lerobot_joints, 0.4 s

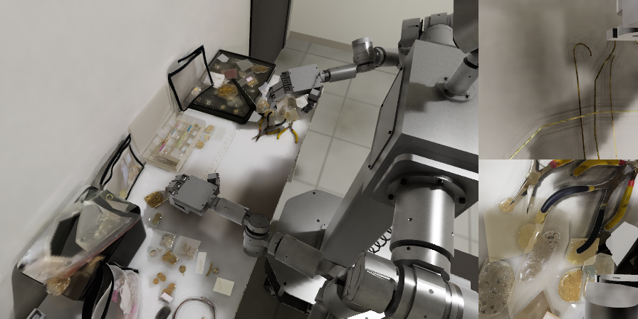R joints -111 55 -130 149 148 38 25, 362 -267 125, 6 -1 -100, -100 0 -6, 89, tips -59 -44 148, -86 -145 147, -62 -165 144, -6 -90 63. L joints -89 -95 -81 81 -59 3 -115, 547 187 23, -4 -24 -97, 94 32 -12, 79, tips -59 69 138, -74 155 130, -55 187 129, -11 105 33. Camera 212 605 954, 23 -54 -81, -92 -39 0
{"right_j1.pos": -111.4, "right_j2.pos": 55.0, "right_j3.pos": -130.0, "right_j4.pos": 148.9, "right_j5.pos": 147.6, "right_j6.pos": 38.0, "right_j7.pos": 25.1, "right_grip.pos": 71, "right_thumb_x.pos": -58.8, "right_thumb_y.pos": -44.5, "right_thumb_z.pos": 147.9, "right_index_x.pos": -86.3, "right_index_y.pos": -145.3, "right_index_z.pos": 146.6, "right_middle_x.pos": -62.1, "right_middle_y.pos": -164.5, "right_middle_z.pos": 144.0, "right_ring_x.pos": -5.7, "right_ring_y.pos": -90.0, "right_ring_z.pos": 63.3, "left_j1.pos": -89.0, "left_j2.pos": -95.5, "left_j3.pos": -80.8, "left_j4.pos": 81.0, "left_j5.pos": -59.4, "left_j6.pos": 3.5, "left_j7.pos": -114.8, "left_grip.pos": 61, "left_thumb_x.pos": -59.1, "left_thumb_y.pos": 69.4, "left_thumb_z.pos": 138.0, "left_index_x.pos": -73.8, "left_index_y.pos": 155.3, "left_index_z.pos": 129.7, "left_middle_x.pos": -54.6, "left_middle_y.pos": 186.5, "left_middle_z.pos": 129.4, "left_ring_x.pos": -10.9, "left_ring_y.pos": 104.7, "left_ring_z.pos": 32.8}

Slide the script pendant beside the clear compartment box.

{"right_j1.pos": -112.2, "right_j2.pos": 55.6, "right_j3.pos": -130.8, "right_j4.pos": 148.9, "right_j5.pos": 145.8, "right_j6.pos": 38.0, "right_j7.pos": 25.1, "right_grip.pos": 73, "right_thumb_x.pos": -58.7, "right_thumb_y.pos": -44.8, "right_thumb_z.pos": 147.8, "right_index_x.pos": -85.8, "right_index_y.pos": -144.5, "right_index_z.pos": 146.4, "right_middle_x.pos": -62.1, "right_middle_y.pos": -164.5, "right_middle_z.pos": 144.0, "right_ring_x.pos": -5.7, "right_ring_y.pos": -90.2, "right_ring_z.pos": 64.0, "left_j1.pos": -91.1, "left_j2.pos": -97.9, "left_j3.pos": -76.6, "left_j4.pos": 76.2, "left_j5.pos": -57.1, "left_j6.pos": 7.6, "left_j7.pos": -115.7, "left_grip.pos": 63, "left_thumb_x.pos": -58.7, "left_thumb_y.pos": 69.7, "left_thumb_z.pos": 137.8, "left_index_x.pos": -73.5, "left_index_y.pos": 154.7, "left_index_z.pos": 129.6, "left_middle_x.pos": -55.9, "left_middle_y.pos": 188.8, "left_middle_z.pos": 129.1, "left_ring_x.pos": -11.0, "left_ring_y.pos": 104.8, "left_ring_z.pos": 32.3}
